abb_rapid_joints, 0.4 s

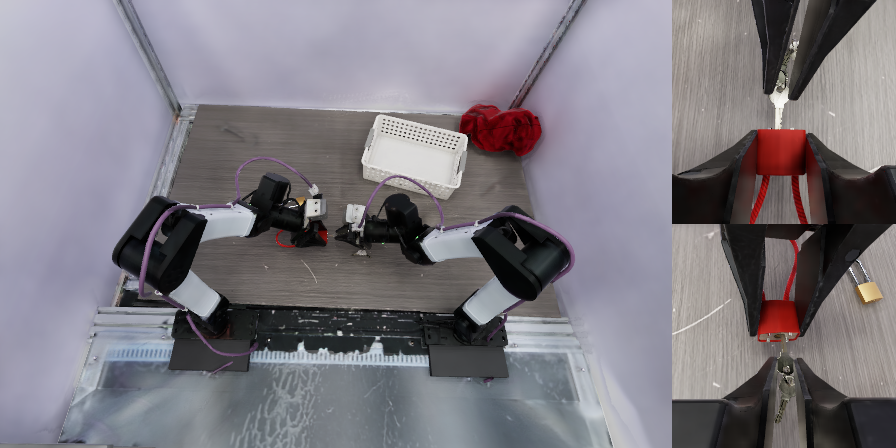R joints 41 91 27 39 -37 -29, 224 9 85, 15 93 -32, 97 -8 22, 15. L joints -28 88 35 7 51 39, 226 50 72, 0 -89 -45, -100 -2 2, 34. Camera -192 26 909, 48 -1 -88, 2 -100 2
T_ROB_R: MoveAbsJ [41.0,90.5,27.3,39.3,-36.7,-29.0], vmax, fine, tool0;
T_ROB_R: g_MoveTo 14.6;
T_ROB_L: MoveAbsJ [-28.2,88.2,34.5,6.5,51.4,38.9], vmax, fine, tool0;
T_ROB_L: g_MoveTo 34.0;

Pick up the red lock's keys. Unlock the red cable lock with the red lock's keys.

T_ROB_R: MoveAbsJ [38.6,88.3,24.6,38.7,-38.8,-30.4], vmax, fine, tool0;
T_ROB_R: g_MoveTo 8.1;
T_ROB_L: MoveAbsJ [-28.9,89.1,34.6,8.4,51.0,37.8], vmax, fine, tool0;
T_ROB_L: g_MoveTo 27.0;
